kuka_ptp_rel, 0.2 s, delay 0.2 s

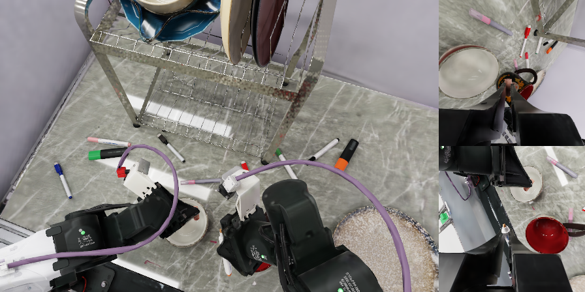R joints 42 83 77 -51 -33 1, 177 -15 222, -2 72 -69, 79 -41 -46, 11. L joints -48 66 41 -25 -15 -98, 223 75 124, 61 -28 -74, 60 -46 66, 11. Camera 169 -9 760, 32 11 -94, 33 -94 0

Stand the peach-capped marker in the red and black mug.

R: PTP_REL {A1 0.78, A2 -2.32, A3 -4.45, A4 4.58, A5 5.74, A6 -3.32}
R: GRIP(0.0)
L: PTP_REL {A1 0.77, A2 5.62, A3 5.93, A4 -7.61, A5 1.88, A6 0.84}
L: GRIP(0.0)
